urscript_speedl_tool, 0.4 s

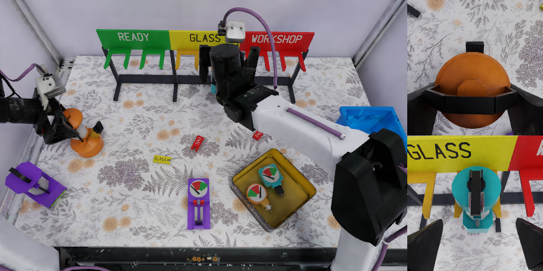R 61 497 508, 2 27 96, 100 1 -2, 89. L -359 570 370, 64 64 41, 53 0 -85, 77. Camera 708, 0 87 50, 100 -1 0

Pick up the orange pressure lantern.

speedl(in_tool([0.024, 0.010, -0.025, 0.11, -0.16, 0.08]), a=5) # right
rq_move(22) # right
speedl(in_tool([0.048, 0.002, -0.038, 0.00, 0.00, 0.00]), a=5) # left
rq_move(164) # left
